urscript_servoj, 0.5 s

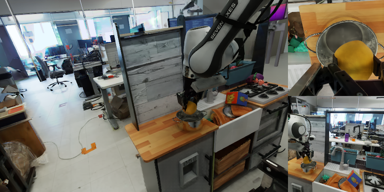R joints -6 57 9 -90 -20 155 18, 720 36 107, 17 -1 -99, 3 100 0, 56. Camera 239 429 440, 87 -31 -37, -39 -91 -15
servoj([-0.0965, 0.9896, 0.1515, -1.5651, -0.3457, 2.7136, 0.3150])
rq_move(94)

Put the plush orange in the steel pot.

servoj([-0.0854, 1.1404, 0.1391, -1.4169, -0.3512, 2.7204, 0.3059])
rq_move(211)
